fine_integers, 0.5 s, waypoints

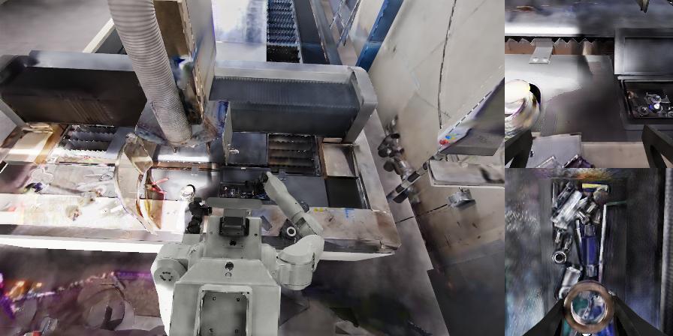R 597 -85 73, 1 30 -95, 100 0 1, 39. L 442 243 216, 93 -2 -36, -1 -100 2, 89. Camera -158 -48 1492, 56 -1 -83, 3 -100 3
59701,-8504,7340,-20600,-20561,-3308,3878,44196,24297,21634,25735,61,17651,8887

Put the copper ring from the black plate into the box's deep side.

59219,-8410,3810,-20575,-20537,-3204,5390,44196,24297,21634,25735,62,17651,8887
